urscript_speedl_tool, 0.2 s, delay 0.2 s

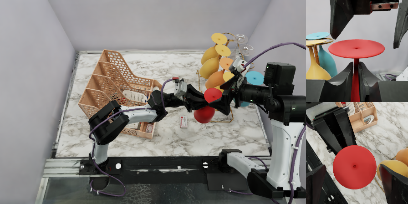R 238 583 353, -74 45 50, 58 3 82, 87. L 224 638 360, 88 -46 -13, -15 -1 -99, 10. Camera 973, 0 88 48, 100 0 0

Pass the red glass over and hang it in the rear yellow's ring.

speedl(in_tool([-0.022, 0.000, 0.025, 0.00, 0.00, 0.00]), a=5) # right
rq_move(0) # right
speedl(in_tool([0.000, 0.000, 0.000, 0.00, 0.00, 0.00]), a=5) # left
rq_move(255) # left
